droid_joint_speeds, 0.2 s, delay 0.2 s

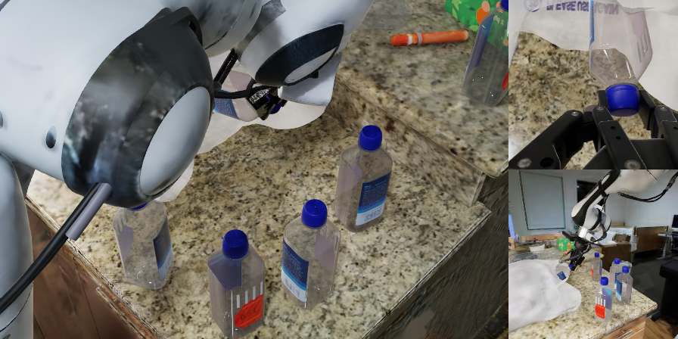R joints -25 13 34 -122 23 142 89, 593 147 129, 10 39 -92, 99 -14 5, 31. Camera -20 -320 845, 52 42 -75, 63 -77 0

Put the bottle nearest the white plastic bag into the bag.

[-0.12, 0.39, 0.24, 0.03, 0.52, 0.25, -0.48, 1.00]
